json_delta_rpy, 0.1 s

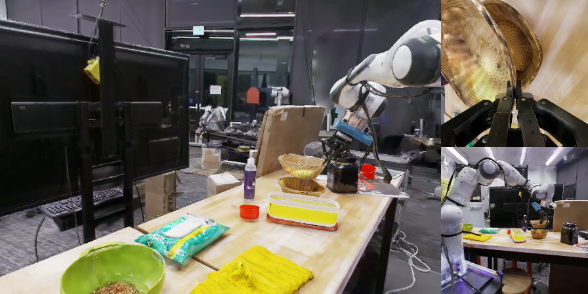R 602 -375 170, 35 25 -90, -73 -54 -43, 5. Camera -21 611 420, 80 -58 -18, -58 -81 3

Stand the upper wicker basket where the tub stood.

{"arm": {"grip": 0.00}}
